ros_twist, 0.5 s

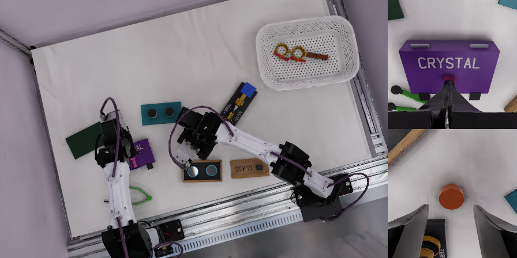R 294 65 46, -19 28 -94, 77 63 3, 53. L 311 311 79, 23 2 -97, 9 -100 0, 0. Camera 219 108 1322, 8 -2 -100, -26 -97 0

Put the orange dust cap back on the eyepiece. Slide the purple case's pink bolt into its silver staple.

right_twist: {linear: {x: 0.002, y: 0.001, z: -0.038}, angular: {x: -0.03, y: 0.01, z: 0.00}}
right_gripper: {position: 0.054}
left_twist: {linear: {x: 0.005, y: 0.000, z: -0.036}, angular: {x: 0.01, y: 0.08, z: -0.02}}
left_gripper: {position: 0.000}
